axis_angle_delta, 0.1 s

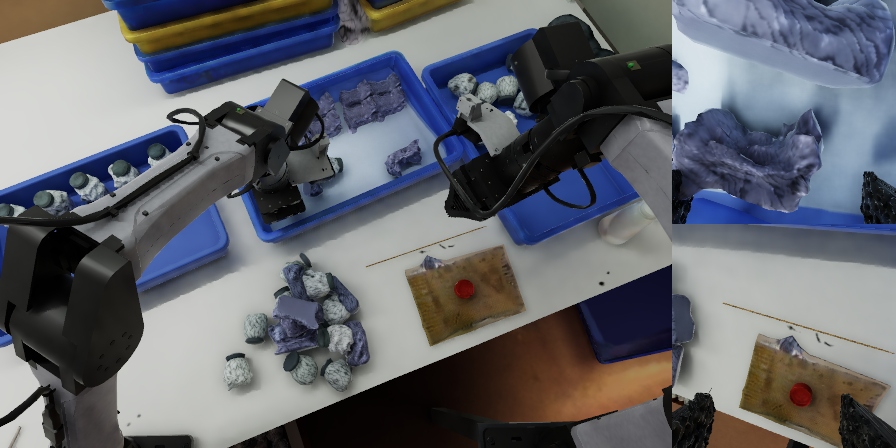R 326 -180 177, 0 32 -95, 47 -84 -28, 64. L 412 100 40, 22 5 -97, -91 -35 -22, 82. Camera 103 2 702, 35 -1 -94, -2 -100 0

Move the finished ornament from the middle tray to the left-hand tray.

right position: 0.0 0.0 0.0; rotation: -0.15 -0.45 0.88 0.1; gripper: 6.3
left position: -0.4 -1.4 5.9; rotation: -0.88 0.08 0.47 7.2; gripper: 7.6
